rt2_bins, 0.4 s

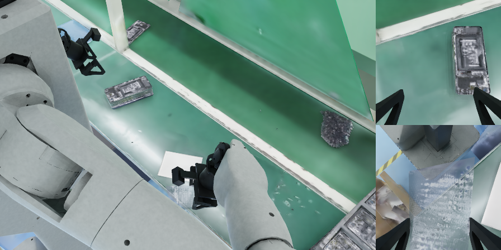R 299 -246 57, -31 27 -91, 66 75 -1, 70. L 409 330 130, 58 -21 -79, -33 -94 0, 89. Camera -64 -564 997, 45 43 -78, 69 -72 0

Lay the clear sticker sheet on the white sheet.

0 134 139 127 127 128 120 70 128 128 128 128 128 128 1
